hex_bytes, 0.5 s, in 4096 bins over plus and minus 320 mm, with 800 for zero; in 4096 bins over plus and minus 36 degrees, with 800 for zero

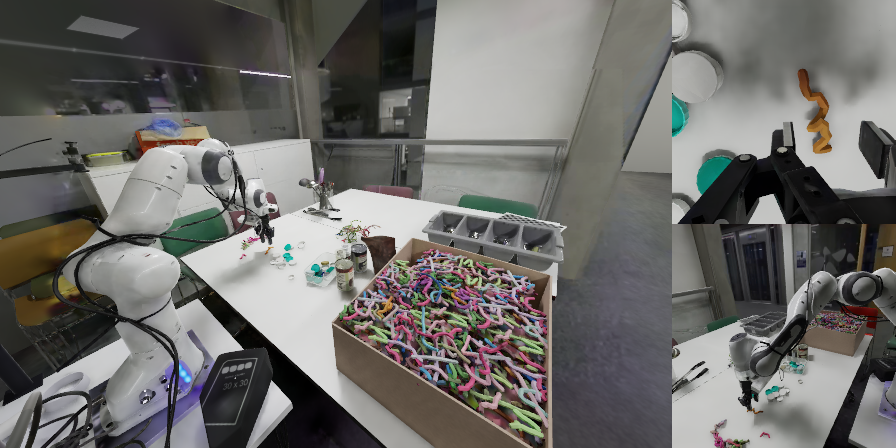R -412 583 1107, 1 100 -2, -86 2 52, 49. Camera 641, -3 41 91, 100 7 0

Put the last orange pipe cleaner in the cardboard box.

8057FE8A27F98067F771C
